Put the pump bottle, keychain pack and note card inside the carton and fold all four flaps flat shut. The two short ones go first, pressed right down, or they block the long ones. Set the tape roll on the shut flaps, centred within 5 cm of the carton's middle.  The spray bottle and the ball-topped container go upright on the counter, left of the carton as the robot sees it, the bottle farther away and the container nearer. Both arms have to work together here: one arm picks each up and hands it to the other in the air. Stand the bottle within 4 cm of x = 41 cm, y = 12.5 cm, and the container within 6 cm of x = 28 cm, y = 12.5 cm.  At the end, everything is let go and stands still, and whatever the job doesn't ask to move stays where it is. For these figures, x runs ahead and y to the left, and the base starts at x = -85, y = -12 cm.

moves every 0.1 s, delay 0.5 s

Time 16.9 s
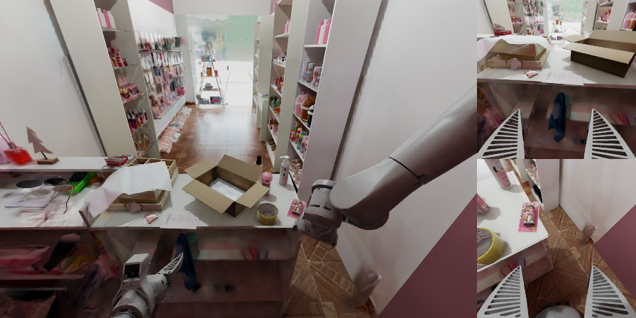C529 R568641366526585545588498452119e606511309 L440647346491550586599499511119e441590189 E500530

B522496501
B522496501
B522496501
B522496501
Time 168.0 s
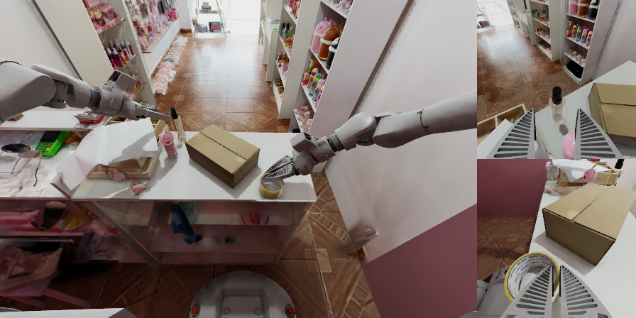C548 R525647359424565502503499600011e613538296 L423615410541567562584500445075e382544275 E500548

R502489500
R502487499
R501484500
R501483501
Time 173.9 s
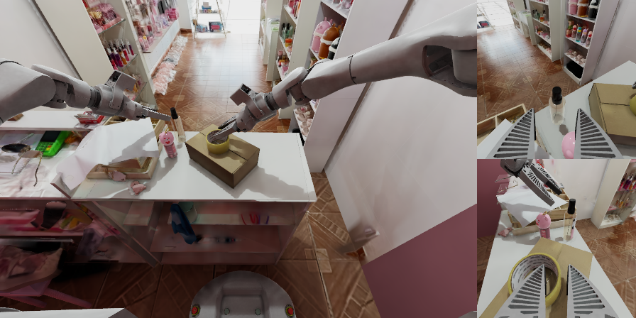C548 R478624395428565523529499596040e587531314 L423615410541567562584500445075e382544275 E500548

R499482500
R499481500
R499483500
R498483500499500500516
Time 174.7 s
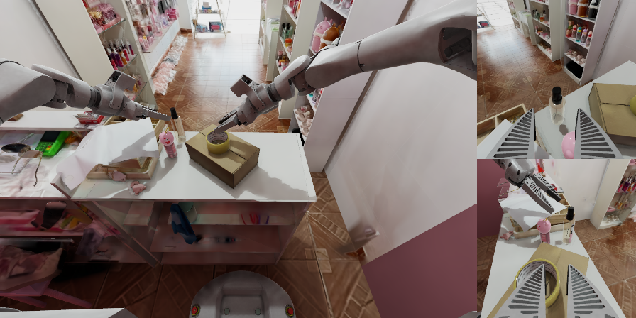C548 R479616395428565523529498596040e589526314 L423615410541567562584500445075e382544275 E500548

R498482500499500501516
R498481499499499501516
R499481500500500501509
R499481502
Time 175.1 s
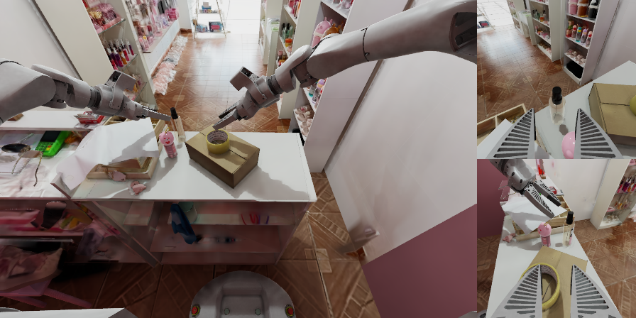C548 R479610395428566523529498596054e589522314 L423615410541567562584500445075e382544275 E500548

R499481501
R498487500
R498493499
R498497498
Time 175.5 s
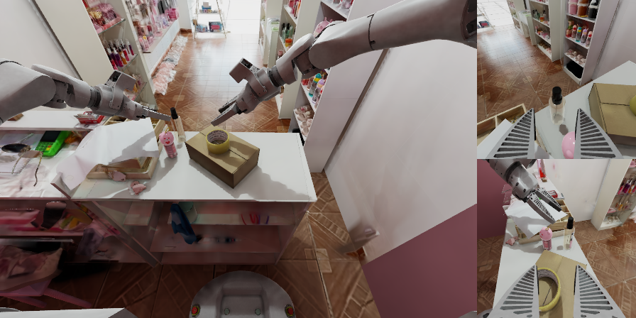C548 R479604394428566522529499596069e589519313 L423615410541567562584500445075e382544275 E500548

R498497499
R498497499
R498497499
R499498500
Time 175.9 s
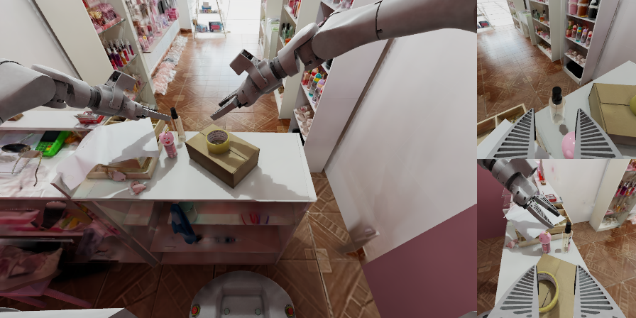C548 R479600395428566523529498596069e590517313 L423615410541567562584500445075e382544275 E500548

hold
hold
hold
hold
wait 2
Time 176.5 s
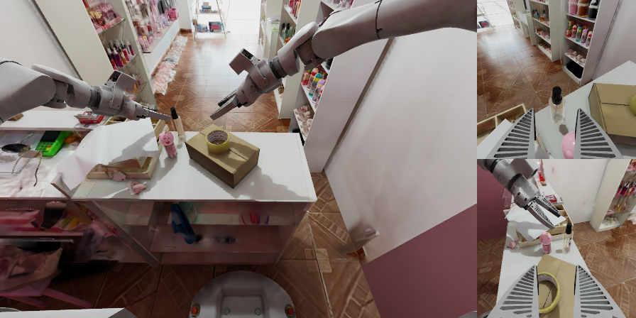C548 R479599395428565523529499596069e590516313 L423615410541567562584500445075e382544275 E500548

hold
hold
hold
hold
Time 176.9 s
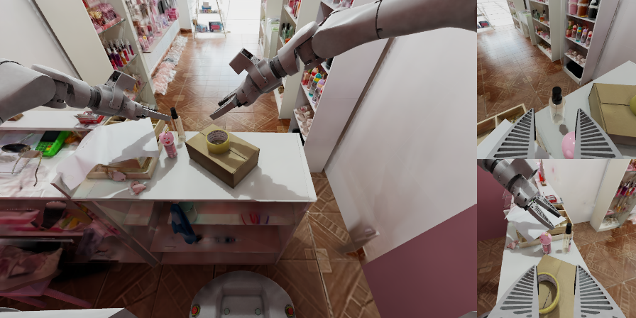C548 R479599395428565523529499596069e590516313 L423615410541567562584500445075e382544275 E500548

hold
hold
hold
hold
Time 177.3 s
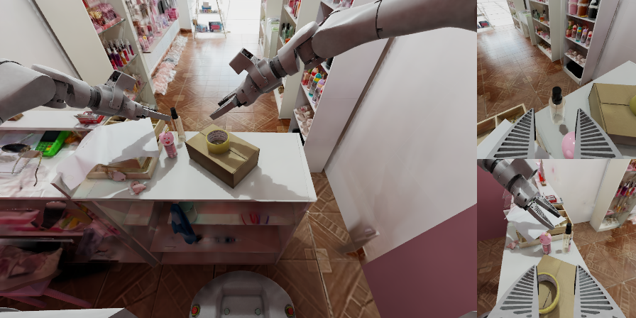C548 R479599395428565523529499596069e590516313 L423615410541567562584500445075e382544275 E500548

done
